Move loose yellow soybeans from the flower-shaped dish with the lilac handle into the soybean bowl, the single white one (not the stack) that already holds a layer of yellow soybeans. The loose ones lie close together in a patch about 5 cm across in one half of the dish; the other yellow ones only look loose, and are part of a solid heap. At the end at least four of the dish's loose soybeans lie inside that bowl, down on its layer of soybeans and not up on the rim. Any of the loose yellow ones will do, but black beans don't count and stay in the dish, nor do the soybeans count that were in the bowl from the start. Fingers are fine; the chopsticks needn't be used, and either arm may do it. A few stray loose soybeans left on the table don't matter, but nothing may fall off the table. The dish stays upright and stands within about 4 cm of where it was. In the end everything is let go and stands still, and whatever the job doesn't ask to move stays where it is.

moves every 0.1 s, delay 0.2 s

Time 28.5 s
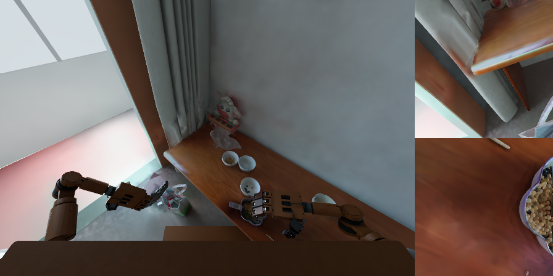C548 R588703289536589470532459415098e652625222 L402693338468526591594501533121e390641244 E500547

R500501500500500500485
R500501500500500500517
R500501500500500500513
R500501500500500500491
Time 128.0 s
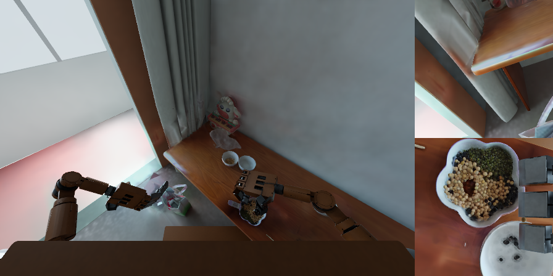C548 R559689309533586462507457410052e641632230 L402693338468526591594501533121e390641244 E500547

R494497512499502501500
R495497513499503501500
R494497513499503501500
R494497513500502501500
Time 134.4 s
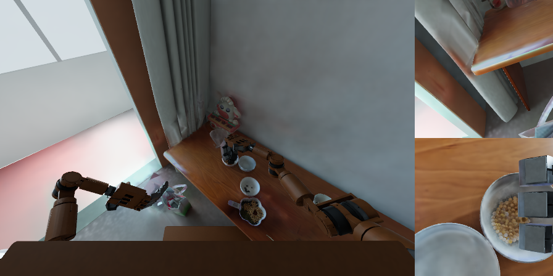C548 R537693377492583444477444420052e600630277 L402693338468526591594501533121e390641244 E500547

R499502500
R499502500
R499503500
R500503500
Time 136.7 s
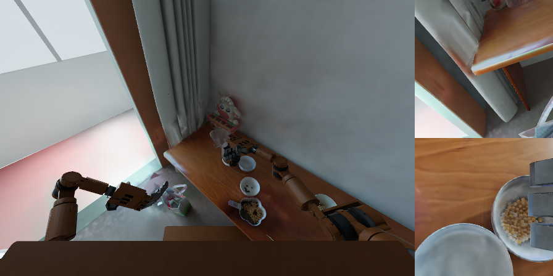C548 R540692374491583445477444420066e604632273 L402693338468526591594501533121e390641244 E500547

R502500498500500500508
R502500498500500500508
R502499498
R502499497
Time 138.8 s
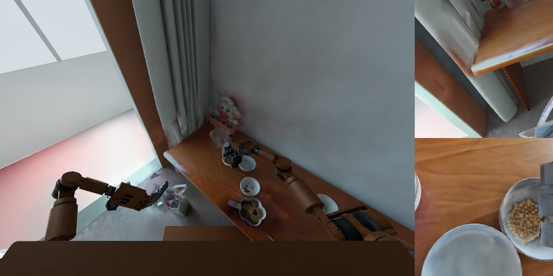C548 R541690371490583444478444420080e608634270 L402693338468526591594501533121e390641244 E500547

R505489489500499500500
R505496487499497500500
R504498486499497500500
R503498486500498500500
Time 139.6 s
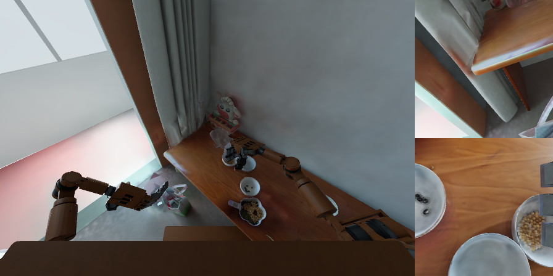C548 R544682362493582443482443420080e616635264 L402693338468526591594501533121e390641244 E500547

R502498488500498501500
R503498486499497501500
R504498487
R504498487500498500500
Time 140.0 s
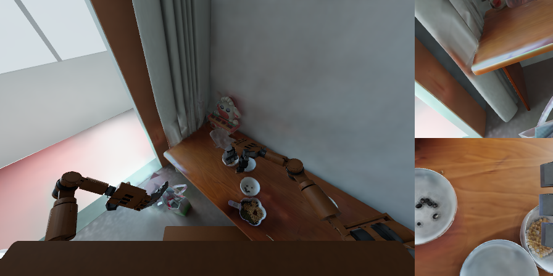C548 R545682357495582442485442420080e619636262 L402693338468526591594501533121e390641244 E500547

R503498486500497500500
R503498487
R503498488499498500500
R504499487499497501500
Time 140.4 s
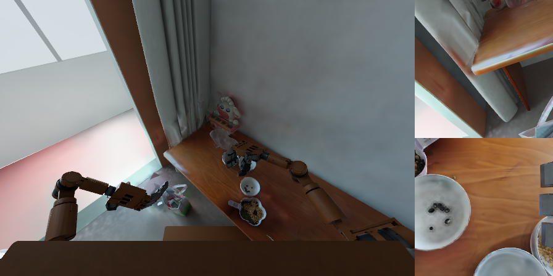C548 R546681351496581442488442419080e622636258 L402693338468526591594501533121e390641244 E500547

R504498487
R503499486499498500500
R504499487500497500500
R504498486
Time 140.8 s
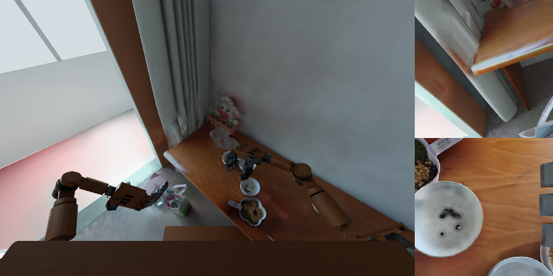C548 R548681346498581441491441420080e624636255 L402693338468526591594501533121e390641244 E500547

R502498488499498501500
R503499488
R504499487499498500500
R505500486500497500500
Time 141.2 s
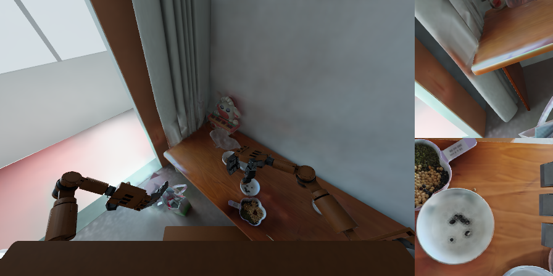C548 R549680340499580440494441420080e627636252 L402693337468526591594501533121e390641244 E500547

R505499486500497500500
R504499486499498501500
R504499487499498501500
R503499488
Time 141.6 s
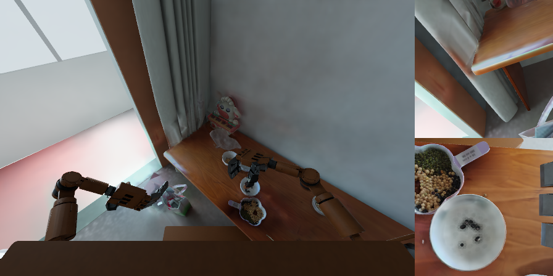C548 R551680334501580440497440420080e630636249 L402693338468526591594501533121e390641244 E500547

R504500489500498500500
R505500487500497500500
R505500486499497500500
R505500486499498501500
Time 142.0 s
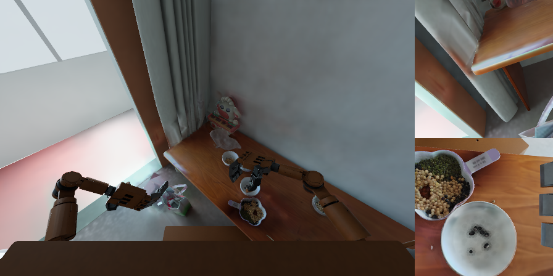C548 R553680329503579439500439421080e632636246 L402693338468526591594501533121e390641244 E500547

R505500487499498501500
R504500487499497500500
R504500488
R505500488500498501500
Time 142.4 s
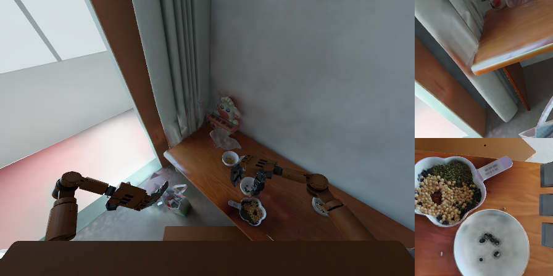C548 R554680324504579438503438421080e634635243 L402693338468526591594501533121e390641244 E500547

R505501488
R505501487499498500500
R505501487499497500500
R505500487500497501500
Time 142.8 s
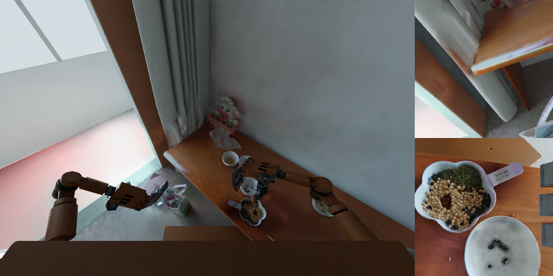C548 R557680318506578438506438422080e636634239 L402693338468526591594501533121e390641244 E500547

R505500486500498501500
R505500488499498500500
R505501489
R505502488500498500500
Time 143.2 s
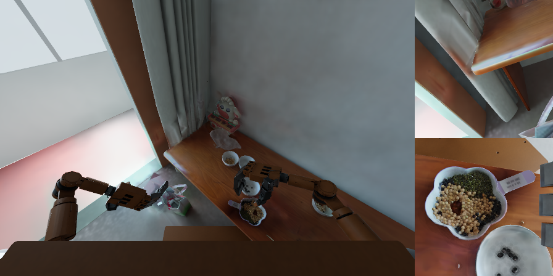C548 R558680313507578438509438422080e638634236 L402693338468526591594501533121e390641244 E500547

R506502487499497501500
R506501487499497501500
R506501488
R506502487499498500500
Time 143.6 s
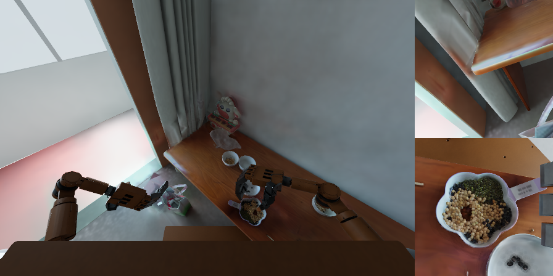C548 R561681308509578437512437424080e640633233 L402693338468526591594501533121e390641244 E500547

R505501488499498500500
R505501489500498501500
R506502488500497501500
R506502487
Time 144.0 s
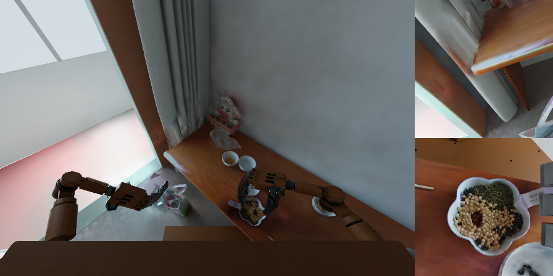C548 R563681303511577438515437424080e642632230 L402693338468526591594501533121e390641244 E500547

R506502487499498500500
R506502487499497500500
R506502487
R505501489500498501500
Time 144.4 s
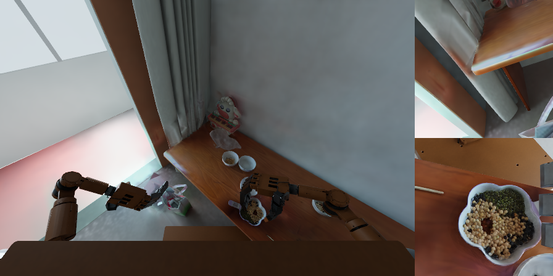C548 R566682298512577437518436425080e643631228 L402693338468526591594501533121e390641244 E500547

R506502489499498501500
R506503488499498501500
R507504487499497500500
R506503487
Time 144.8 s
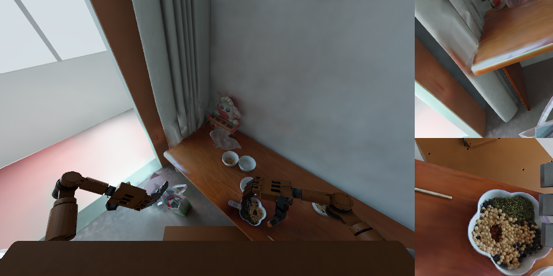C548 R568683292514577437521436426080e645629225 L402693338468526591594501533121e390641244 E500547

R506503489500498501500
R506503489500497501500
R504502492
R503505495
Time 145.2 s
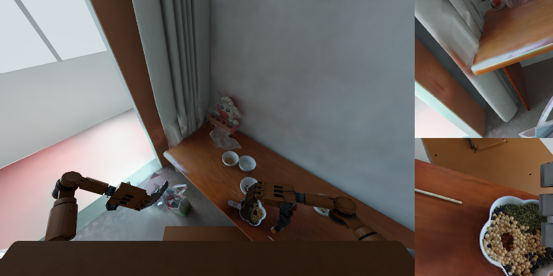C548 R571685287516576437524435428080e646628223 L402693338468526591594501533121e390641244 E500547

R503508497
R503508498
R503507498
R503506498
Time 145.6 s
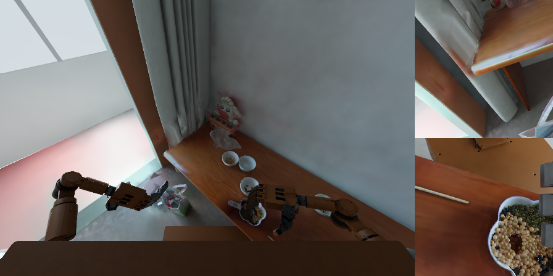C548 R573687286517576437524435428080e646628222 L402693338468526591594501533121e390641244 E500547

R502506499
R501506499
R502505499
R501503499
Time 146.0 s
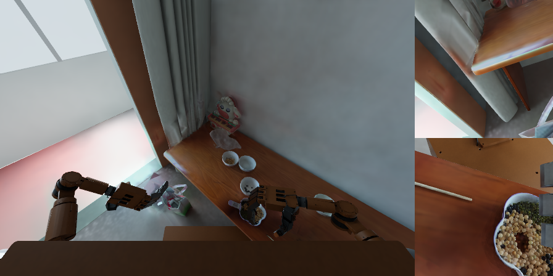C548 R574690286516576438524435428080e646628221 L402693338468526591594501533121e390641244 E500547

R500503499
R500503500
R501503500
R500503500
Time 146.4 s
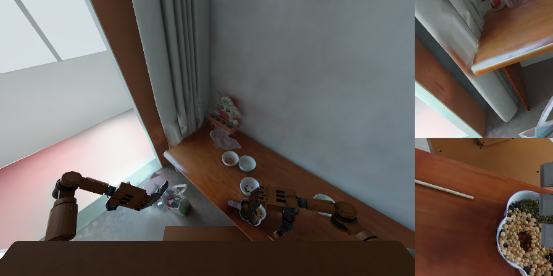C548 R575691285516576438524436427080e645629221 L402693338468526591594501533121e390641244 E500547

R500503500
R500503500
R500503500
R500502500
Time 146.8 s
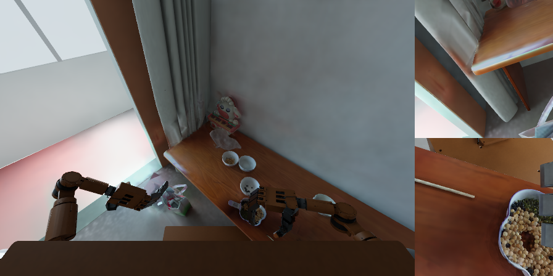C548 R575693285516576437524435428080e645629221 L402693338468526591594501533121e390641244 E500547

R500502501
R500503501
R500503500
R500503500
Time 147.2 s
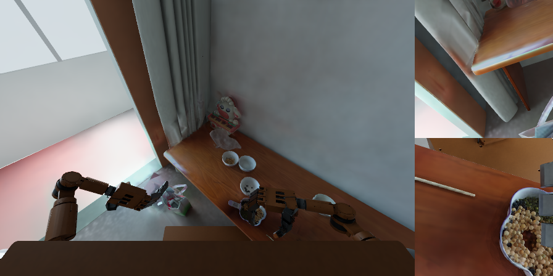C548 R575694285516576437524435428080e645629222 L402693338468526591594501533121e390641244 E500547

R500502500
R500502500
hold
hold
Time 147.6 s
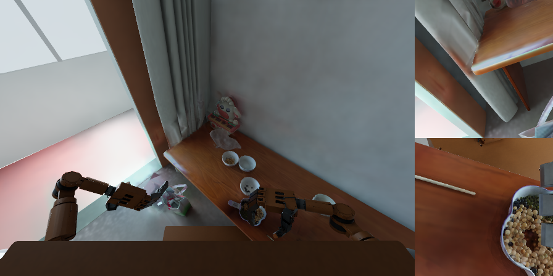C548 R575695285516576437524435428080e644629222 L402693338468526591594501533121e390641244 E500547

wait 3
R500502501
R499503502
R499504502
R500506501
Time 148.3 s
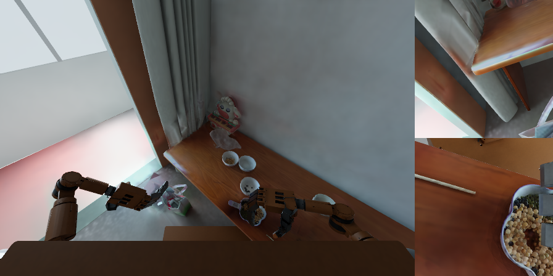C548 R575696286516576437524435428080e644630222 L402693338468526591594501533121e390641244 E500547

R500505500
R500504500
R502502499
R504501498
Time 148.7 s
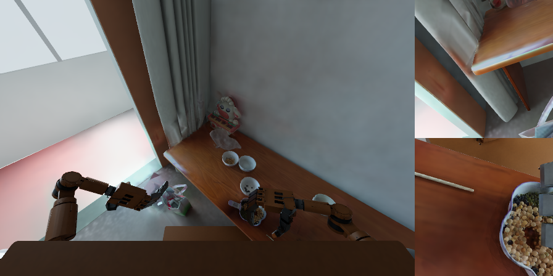C548 R575697286516576437525436428080e643630223 L402693338468526591594501533121e390641244 E500547

R506500499
R506500499
R506500498
R506500498
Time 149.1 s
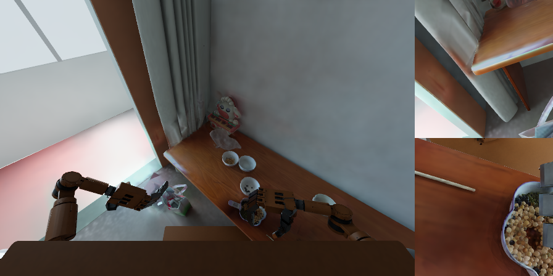C548 R575698285515577438525436428080e643630223 L402693338468526591594501533121e390641244 E500547

R506500498
R506500498
R503500499
hold
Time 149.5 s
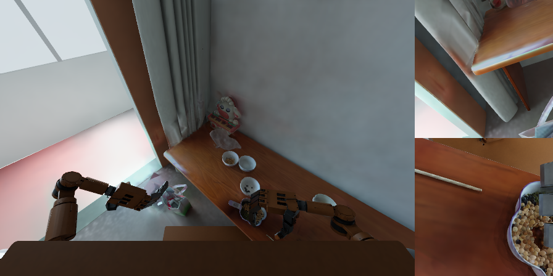C548 R578698284516576437525435428080e644629222 L402693338468526591594501533121e390641244 E500547

R501495500
R500490500
R498487501
R496485502
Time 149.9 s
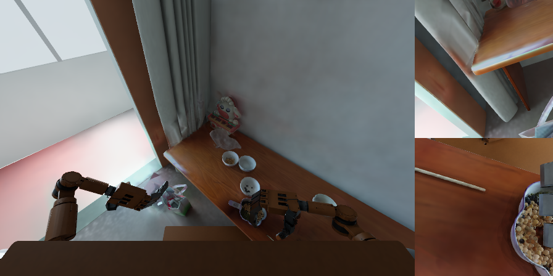C548 R579696284516576438525436428080e645629221 L402693338468526591594501533121e390641244 E500547

R497493503505500496500
R498503504510499493500
R499506502512499492500
R498505502511500492500
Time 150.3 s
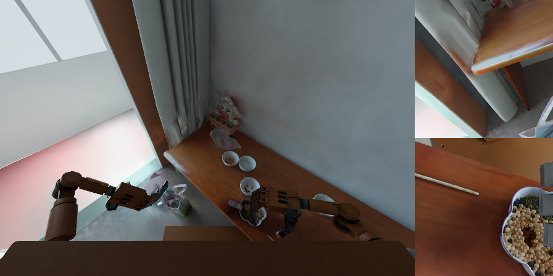C548 R577692285519579441523438425080e647627220 L402693338468526591594501533121e390641244 E500547

R499504501506500495500
R499504501506500496500
R499504502509500495500
R499503501508500495500
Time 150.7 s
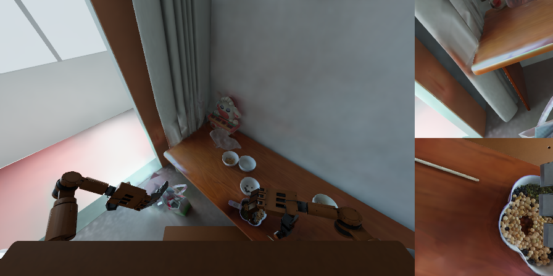C548 R577695286528584454518448416080e647626214 L402693337468526591594501533121e390641244 E500547

R499503501506500495500
R499503501506500495500
R498503501506500496500
R499503501506500497500
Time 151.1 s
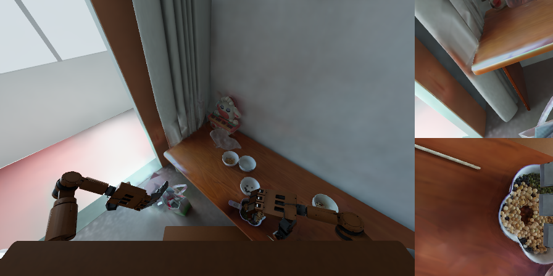C548 R577696287534586463515456412080e647625211 L402693338468526591594501533121e390641244 E500547

R500503500503500498500
R500503499
R500502500
R499502500
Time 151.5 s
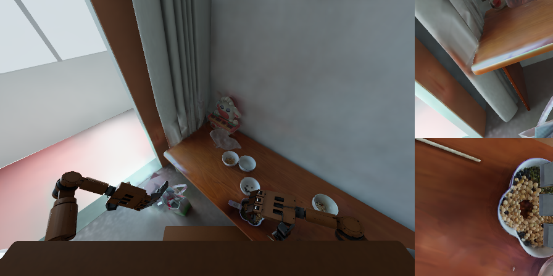C548 R576697287537587469514461409080e646624208 L402693338468526591594501533121e390641244 E500547

R500503500
R500503500
R500503500
R500503501
